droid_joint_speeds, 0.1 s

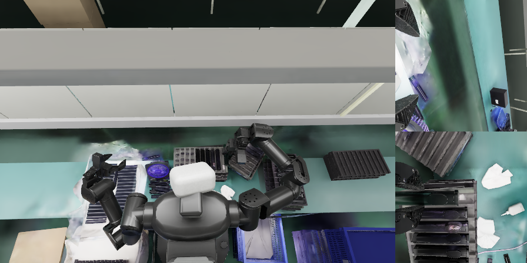R joints -56 -62 53 -107 6 -50 91, 371 -216 263, 0 21 -98, 3 98 21, 25. L joints 12 15 45 -132 -18 55 -81, 376 442 245, 75 -31 -58, -37 -93 1, 92. Camera -91 -12 1440, 47 -2 -88, -2 -100 1

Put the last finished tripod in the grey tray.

[0.09, 0.00, 0.09, -0.02, 0.30, 0.07, -0.24, 0.84, 0.00, 0.00, 0.00, 0.00, 0.00, 0.00, 0.00, 0.00]
